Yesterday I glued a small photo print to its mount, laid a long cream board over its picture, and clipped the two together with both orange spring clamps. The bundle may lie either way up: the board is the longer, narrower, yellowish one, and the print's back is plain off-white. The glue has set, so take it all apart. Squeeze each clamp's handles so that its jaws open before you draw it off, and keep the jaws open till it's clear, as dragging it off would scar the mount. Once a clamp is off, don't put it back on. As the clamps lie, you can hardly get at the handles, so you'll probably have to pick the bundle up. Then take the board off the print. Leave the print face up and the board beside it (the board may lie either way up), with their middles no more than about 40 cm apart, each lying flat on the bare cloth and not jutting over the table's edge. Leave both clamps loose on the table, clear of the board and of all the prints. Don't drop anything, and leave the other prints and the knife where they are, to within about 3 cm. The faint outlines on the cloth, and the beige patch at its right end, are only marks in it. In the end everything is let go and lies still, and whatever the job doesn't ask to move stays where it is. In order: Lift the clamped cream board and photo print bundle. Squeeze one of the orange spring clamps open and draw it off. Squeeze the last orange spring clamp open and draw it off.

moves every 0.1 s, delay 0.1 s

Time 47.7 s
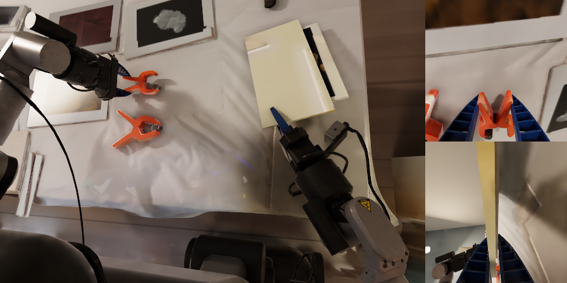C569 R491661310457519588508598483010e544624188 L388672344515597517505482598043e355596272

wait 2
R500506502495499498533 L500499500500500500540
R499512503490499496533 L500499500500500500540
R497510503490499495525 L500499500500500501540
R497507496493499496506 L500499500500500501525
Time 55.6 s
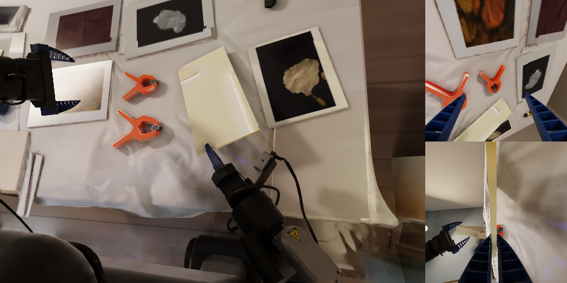C569 R448660289443519580511598485007e533629183 L372635332516591539504460591094e330574247

hold
hold
hold
R499510502494500497530
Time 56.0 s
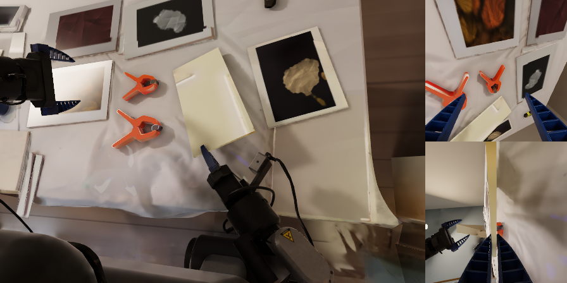C569 R448660289443519580512598485007e534630185 L372635332516591539504460591094e330574247

R498519503489500494530
R497516501491498494522
R498513498492498495500
R505507491496499497500
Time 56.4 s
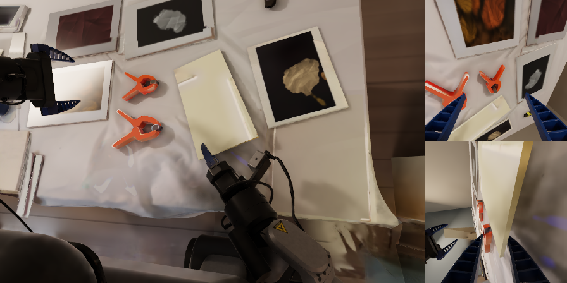C569 R448668290446535576519594470035e540629192 L372635332516591539504460591094e330574247

R508500484
R511501481
R512501483
R511490488
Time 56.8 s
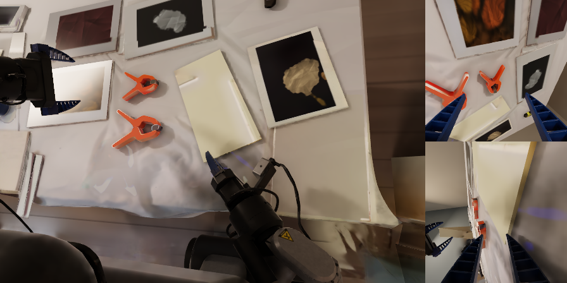C569 R452668284445535576520594471035e544625190 L372635332516591539504460591094e330574247

R510479492
R516466494
R523460492
R524463492
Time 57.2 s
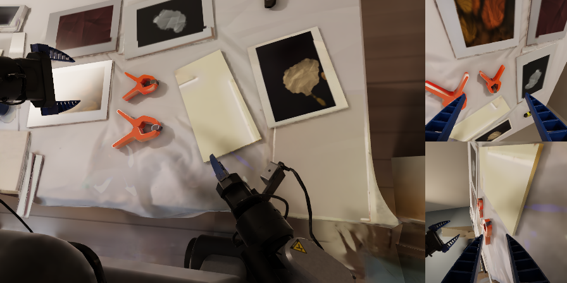C569 R458656281446536576520593471035e550617188 L372635332516591539504460591094e330574247

R522468493
R513483496
R505494499
hold
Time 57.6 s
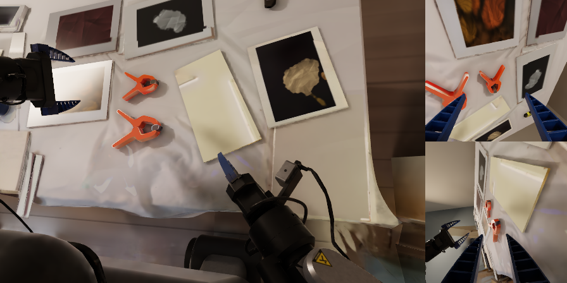C569 R464648279445535576520594471035e557608187 L372635332516591539504460591094e330574247

hold
hold
hold
hold
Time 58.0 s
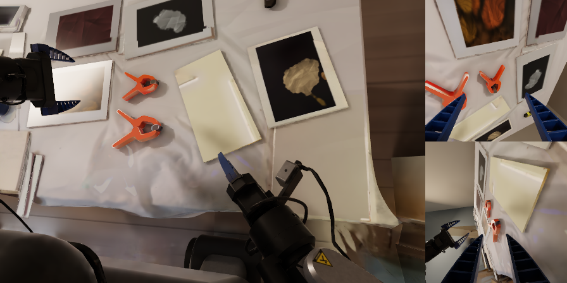C569 R464648279445535576520594471035e557608187 L372635332516591539504460591094e330574247

hold
hold
hold
hold
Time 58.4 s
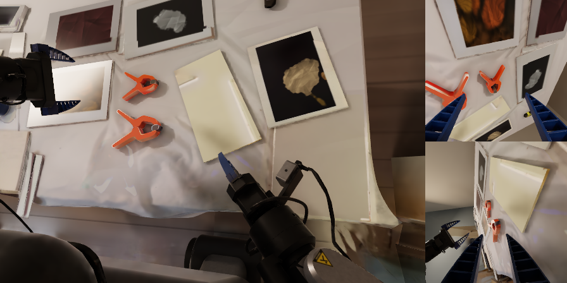C569 R464648279446536576520593471035e557608187 L372635332516591539504460591094e330574247

hold
hold
hold
hold
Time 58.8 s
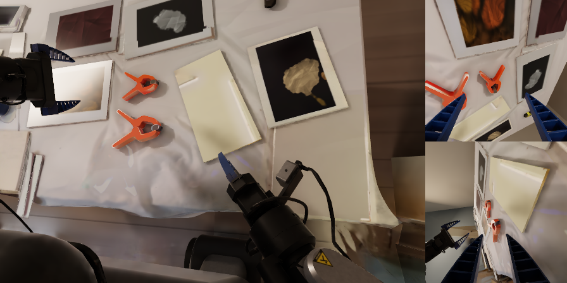C569 R464648279446536576520593471035e557608187 L372635332516591539504460591094e330574247

done
